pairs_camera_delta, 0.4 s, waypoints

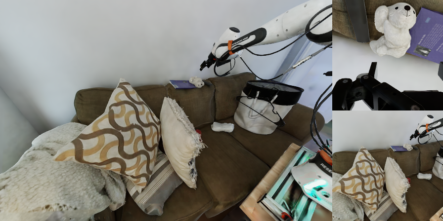R 332 -364 993, -24 37 90, -82 41 -39, 88. Camera 944, 6 -82 -56

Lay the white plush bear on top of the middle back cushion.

done
